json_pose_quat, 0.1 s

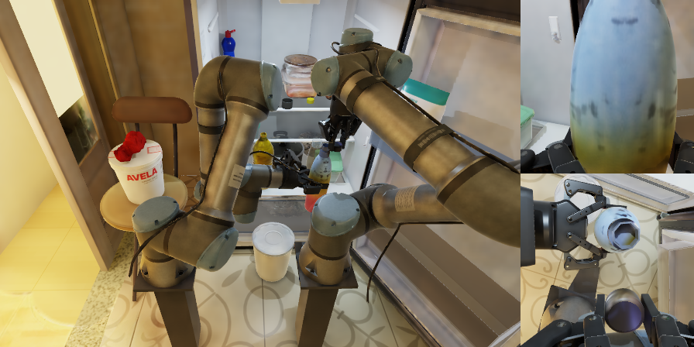R 215 -271 393, 0 -1 -100, 33 -94 0, 33. L 274 -261 216, 26 -93 -26, -96 -27 0, 68. Camera -567 -10 878, 80 -3 -60, -3 -100 2
{"right": {"position": [0.215, -0.271, 0.393], "rotation": [0.002, 0.986, 0.169, -0.001], "gripper": 0.033}, "left": {"position": [0.274, -0.261, 0.216], "rotation": [0.366, 0.633, -0.481, 0.483], "gripper": 0.068}}

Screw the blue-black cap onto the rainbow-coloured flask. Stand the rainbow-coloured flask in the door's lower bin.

{"right": {"position": [0.213, -0.270, 0.392], "rotation": [0.003, 0.985, 0.174, -0.001], "gripper": 0.000}, "left": {"position": [0.272, -0.261, 0.217], "rotation": [0.370, 0.630, -0.482, 0.483], "gripper": 0.028}}
